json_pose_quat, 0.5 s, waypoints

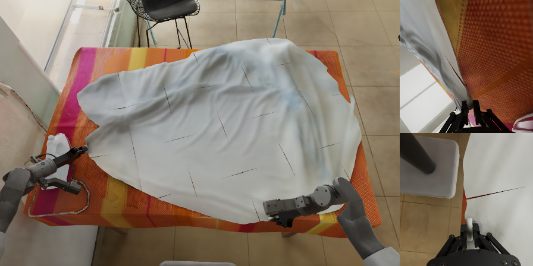R 325 -288 14, -7 46 -88, 99 16 0, 9. L 566 428 54, 69 -45 -56, -22 61 -76, 9. Camera 130 -58 1013, 47 3 -88, 2 -100 -3
{"right": {"position": [0.325, -0.288, 0.014], "rotation": [0.182, -0.630, -0.738, -0.156], "gripper": 0.009}, "left": {"position": [0.566, 0.428, 0.054], "rotation": [0.301, -0.259, 0.844, -0.360], "gripper": 0.009}}

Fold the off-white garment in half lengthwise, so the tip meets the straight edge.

{"right": {"gripper": 0.000}, "left": {"position": [0.566, 0.433, 0.054], "rotation": [0.305, -0.260, 0.844, -0.355], "gripper": 0.000}}
